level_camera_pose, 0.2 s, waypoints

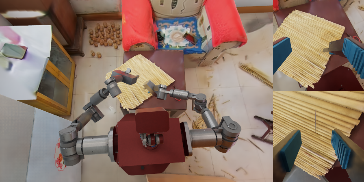R 76 1318 462, -32 91 24, 72 40 -57, 44. L -39 1040 478, 39 78 48, 88 -17 -44, 73. Camera 1416, -1 95 33, 100 1 0
R519830366468591524572540443044 L490760370539578548588483456073

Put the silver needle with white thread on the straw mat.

R520828365468591524572541443045 L491760370539578549588483456074
